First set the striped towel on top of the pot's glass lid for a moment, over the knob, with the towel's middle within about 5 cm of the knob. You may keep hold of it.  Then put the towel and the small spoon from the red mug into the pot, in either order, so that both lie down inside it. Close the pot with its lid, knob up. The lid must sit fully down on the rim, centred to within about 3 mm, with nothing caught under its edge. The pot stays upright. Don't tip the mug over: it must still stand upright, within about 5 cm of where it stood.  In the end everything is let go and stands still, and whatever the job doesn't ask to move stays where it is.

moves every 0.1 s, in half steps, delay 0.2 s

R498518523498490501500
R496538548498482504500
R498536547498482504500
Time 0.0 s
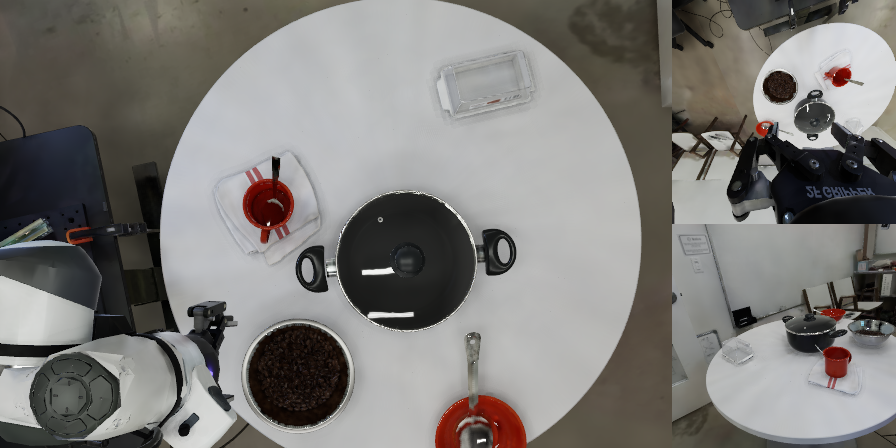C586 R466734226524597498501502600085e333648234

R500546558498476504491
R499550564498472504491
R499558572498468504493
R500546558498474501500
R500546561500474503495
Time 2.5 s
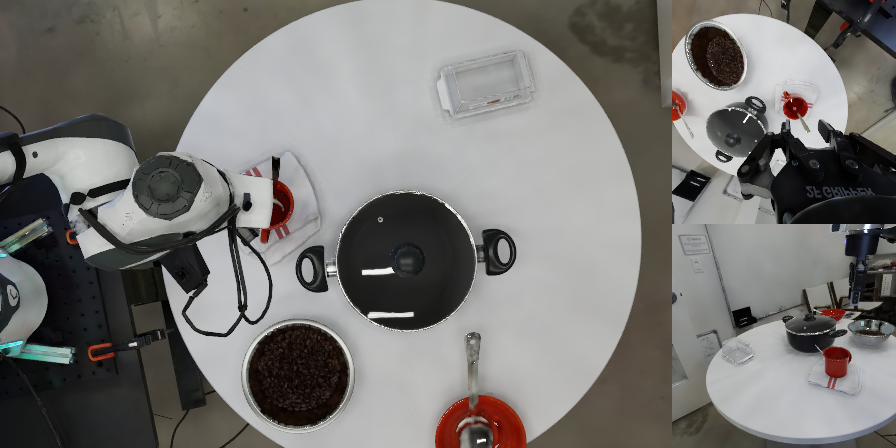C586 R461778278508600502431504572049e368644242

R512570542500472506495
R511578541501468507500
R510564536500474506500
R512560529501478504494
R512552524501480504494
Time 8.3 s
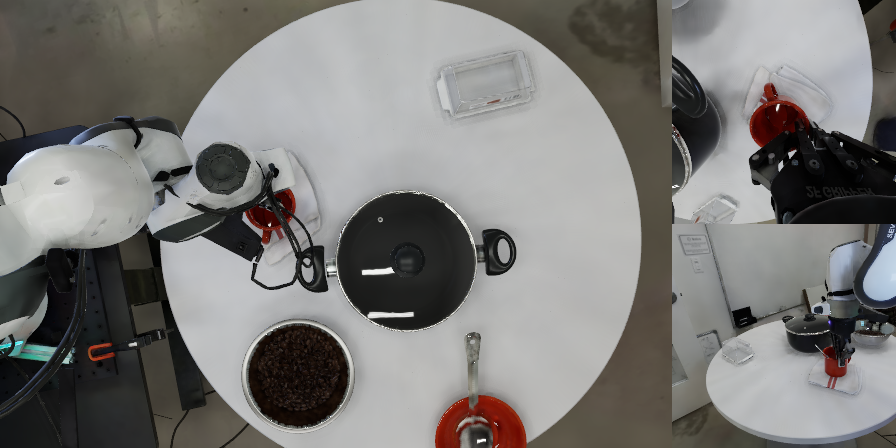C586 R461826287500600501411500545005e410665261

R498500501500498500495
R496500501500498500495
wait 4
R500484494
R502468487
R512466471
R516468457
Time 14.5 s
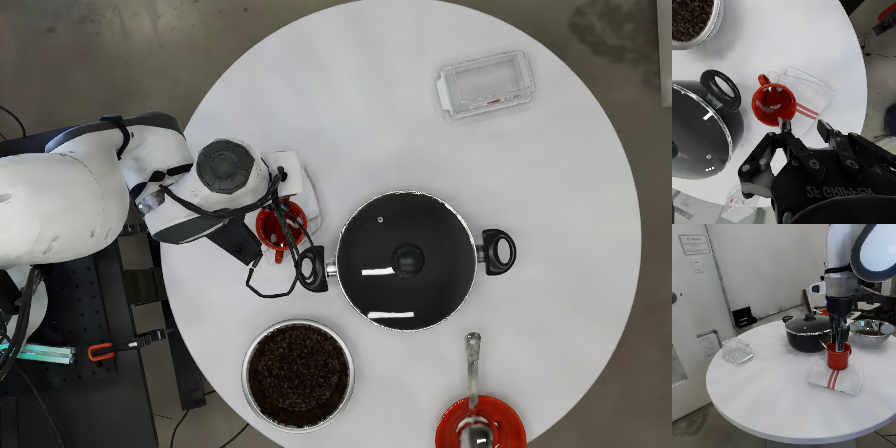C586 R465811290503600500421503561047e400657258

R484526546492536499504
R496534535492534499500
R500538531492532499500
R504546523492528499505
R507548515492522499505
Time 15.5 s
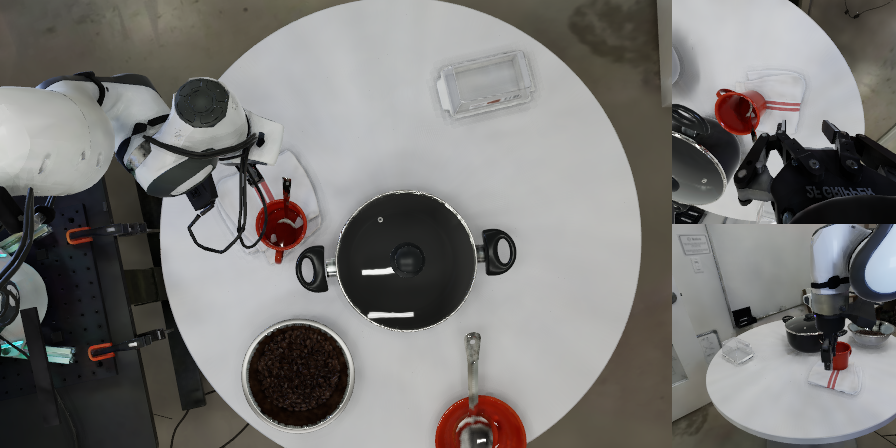C586 R459818301504600493449508585061e399661271

R511534506497510497500
R510530505497506497500
R508524506
R507520505
R507518505
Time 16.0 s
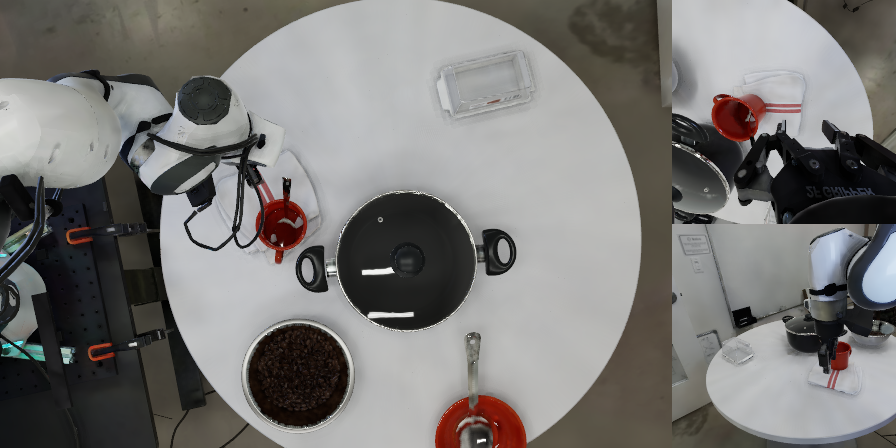C586 R460820302504600492453509588061e400663274

R508516503
R507516505
R505514503
R503508503
hold
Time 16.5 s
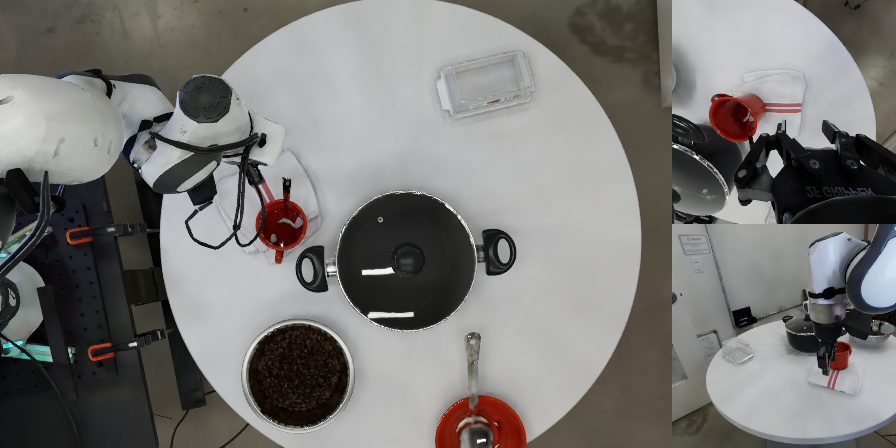C586 R460822302505600491453510588061e401664275

hold
R499496498
R499496498
R499496498
R497496500
R497496500
R497496500
R497496500
R497496500
R499526496
R500552494
R501562492
R501574492
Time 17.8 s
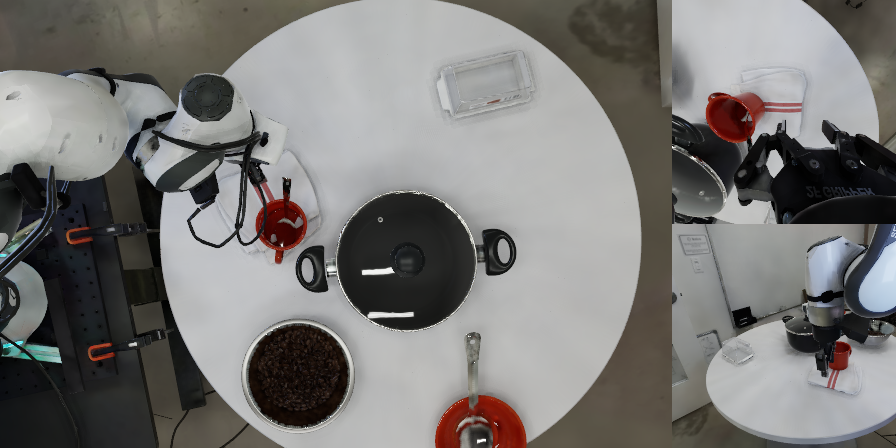C586 R461824302506599491453510588061e402667277

R505576493
R509570498
R510562502
R510554505
R508546506
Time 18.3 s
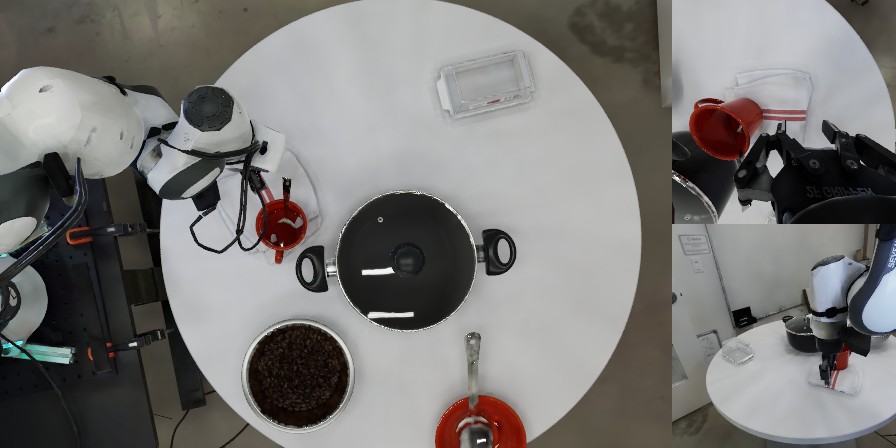C586 R460834300506599490453511587061e406672280

R507540505
R505538506
R504536505
R504536505
R504532505
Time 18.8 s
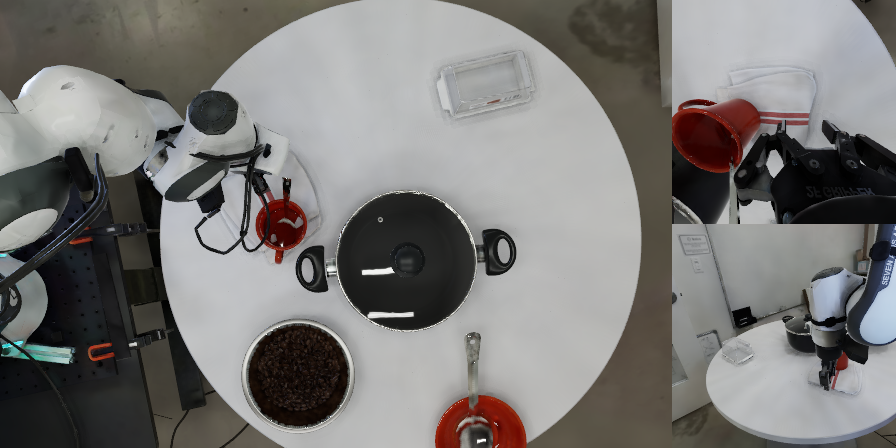C586 R461838300506599490452511587061e409676282

R502526506
R501522504
R501518504503502503460
R501516504503502503460
R501516504503502503460
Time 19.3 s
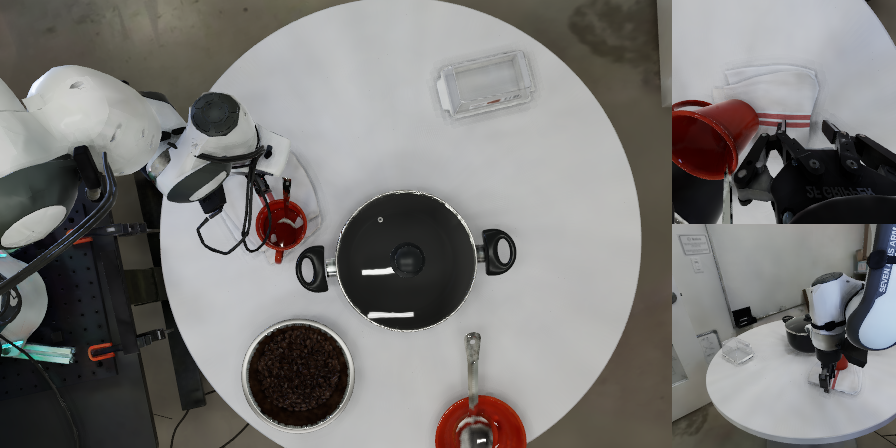C586 R461840300506599490452512587058e410678283

R501514504501502502460
R500512503501502502460
R495514504501500502469
R495514497498500501478
R497514487498500501487
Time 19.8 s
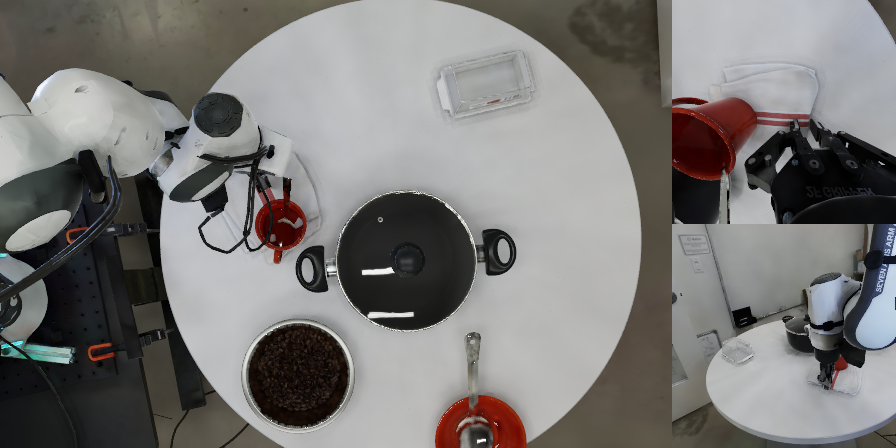C586 R462841302506600492453510588013e411679282

R498514486498500501490
R498514486498500501490
R498512486498500501490
R498512486
R497512487
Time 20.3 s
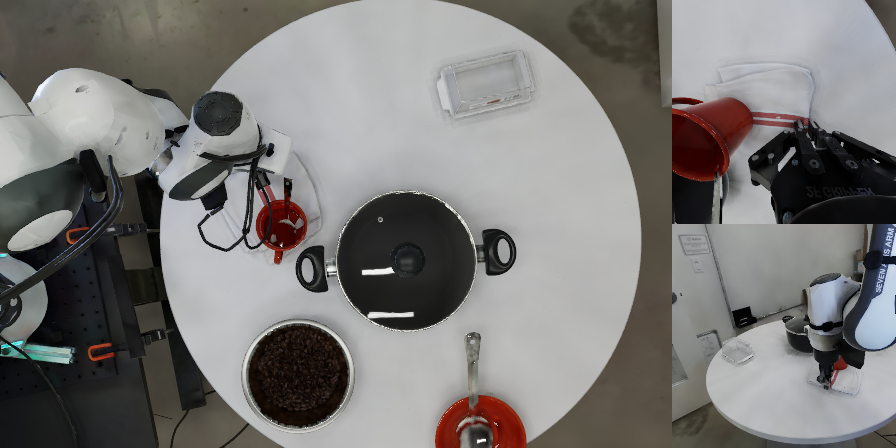C586 R462841302505600493454509588010e411679283

R497512487
R497512487
R497512487
R497512487
R497512487
R497510487
R497510487
R497510487
R497510487
R497510487
R497510487
R498510489
R498510489
R498510489
R498510489
R494502500
R489496509
R483492523
R477488535
R468488549
R460488555
R454490558
R452492554
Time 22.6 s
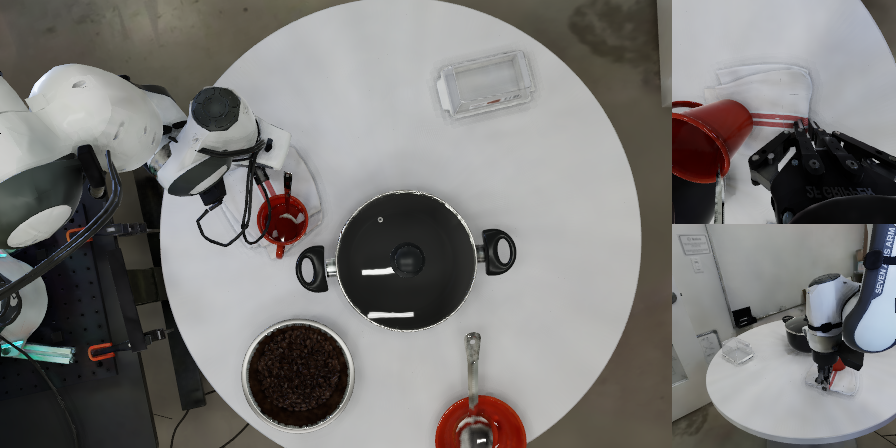C586 R460841307506600493453509588010e409679285

R452492549495500504491
R457492542495500504491
R463492534494502502491
R473492523494502502491
R476492518
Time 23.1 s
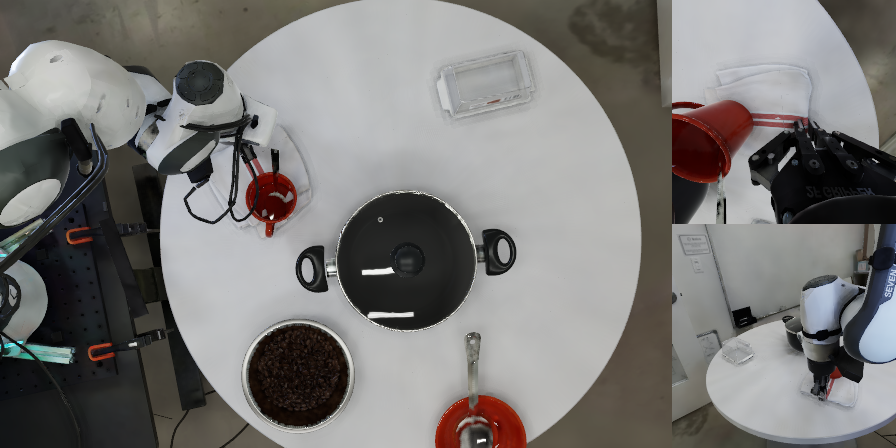C586 R455840315506600493453509588010e406679288

R480492514
R482492516
R482492516
R482492518
R482492516
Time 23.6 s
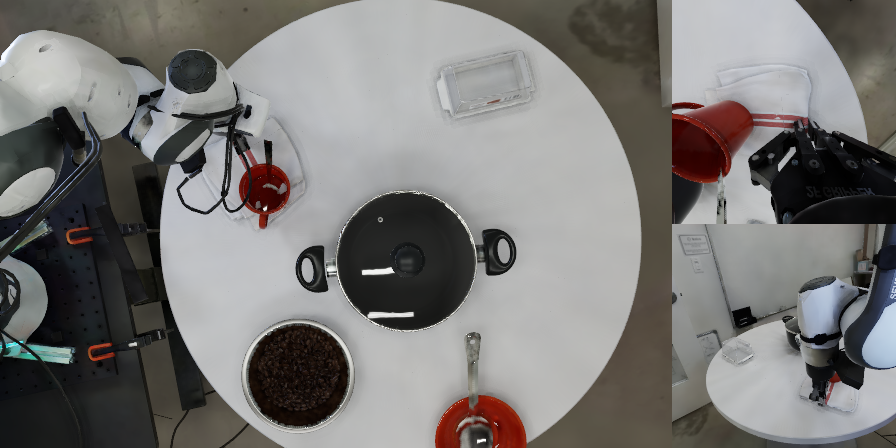C586 R452840318505600493453509588010e404679290

R484492512
R488492508
R490492503
R491492502
R493492501
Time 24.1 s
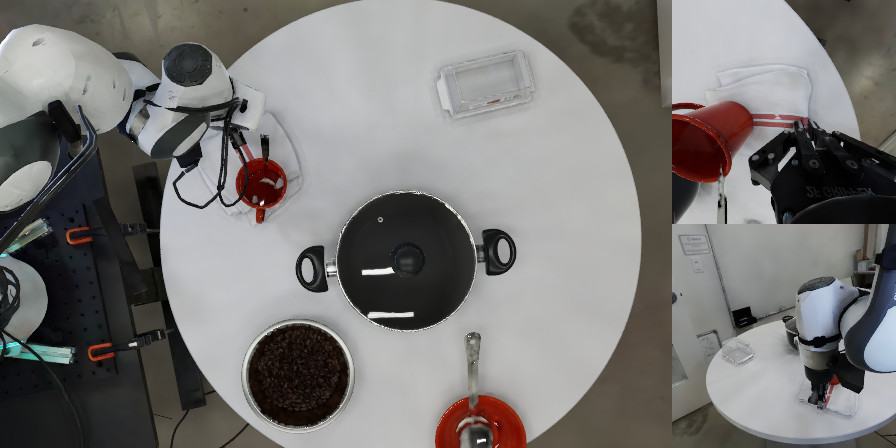C586 R451840320505600493453509588009e403679291

R493492501
R493492501
R494492500
R497494497
R500494497
